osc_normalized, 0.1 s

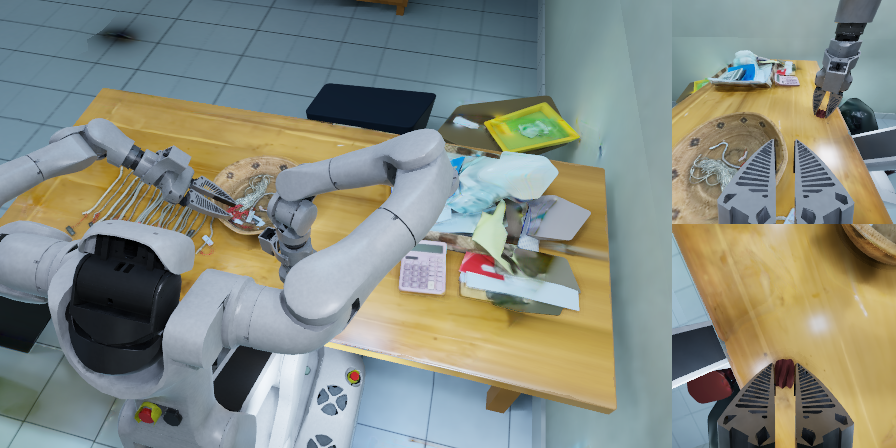R 307 -88 23, -1 0 -100, 94 -34 -1, 33. L 434 135 146, 7 -79 -61, -100 -9 -1, 31. Camera -274 -334 1150, 58 15 -80, 25 -97 -1

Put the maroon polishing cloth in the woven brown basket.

[0.093, 0.052, 0.085, 0.016, -0.002, 0.008, 0.52, 0.000, 0.000, 0.000, 0.000, 0.000, 0.000, 0.46]
